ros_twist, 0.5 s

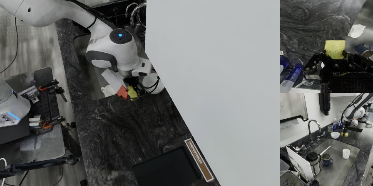R 589 -189 70, 14 3 -99, -24 97 -1, 68. Camera 423 -670 800, 20 52 -83, 93 -36 0

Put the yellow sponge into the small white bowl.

twist: {linear: {x: 0.125, y: 0.020, z: 0.048}, angular: {x: 0.06, y: -0.48, z: -0.35}}
gripper: {position: 0.027}
